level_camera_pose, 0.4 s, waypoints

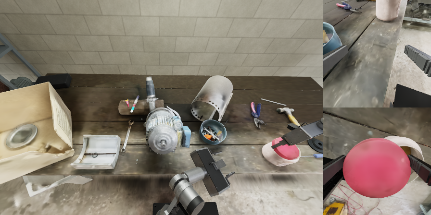R 571 554 202, 0 100 0, 96 0 30, 91. L 309 611 132, 82 49 30, 34 0 -94, 88. Camera 701, 2 81 59, 100 -2 0
R643638301500600500596500530091 L577653283582549530534500406088

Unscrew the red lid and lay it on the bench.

R647638301500600500596500529060
